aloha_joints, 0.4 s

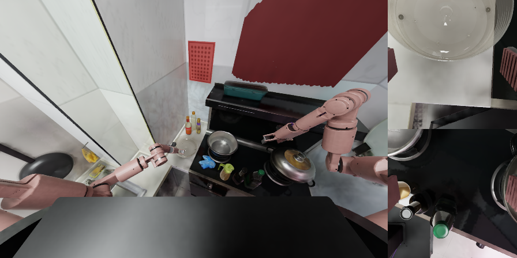R joints -72 54 120 -129 56 136 23, 436 -438 397, 30 0 -95, 4 -100 1, 81. L joints -101 -107 131 -81 18 65 -45, 528 125 167, 48 -23 -85, -29 -95 9, 80. Torso joints 352. Base. Camera 59 -1 904, 69 0 -72, 0 -100 0
[-1.759, -1.860, 2.285, -1.415, 0.313, 1.141, -0.785, 0.99, -1.254, 0.941, 2.101, -2.257, 0.971, 2.379, 0.405, 1.00, 0.352, 0.000, 0.000, 0.000]

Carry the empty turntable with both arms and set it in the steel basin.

[-1.840, -1.902, 2.285, -1.247, 0.453, 1.170, -1.139, 1.00, -1.254, 0.941, 2.101, -2.257, 0.971, 2.379, 0.405, 1.00, 0.352, 0.000, 0.000, -0.001]
